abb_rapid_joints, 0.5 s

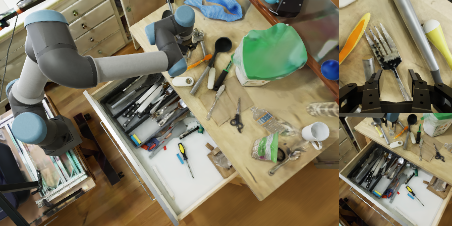R joints -189 -51 80 -121 -88 137, 729 30 283, 3 3 -100, -56 83 0, 34. Camera 386 -410 1410, 11 18 -98, 85 -53 0
MoveAbsJ [-188.9,-50.8,80.5,-121.2,-88.3,136.9], vmax, fine, tool0;
g_MoveTo 34.5;

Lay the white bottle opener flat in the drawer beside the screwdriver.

MoveAbsJ [-196.3,-56.9,89.8,-123.6,-89.8,173.3], vmax, fine, tool0;
g_MoveTo 52.5;
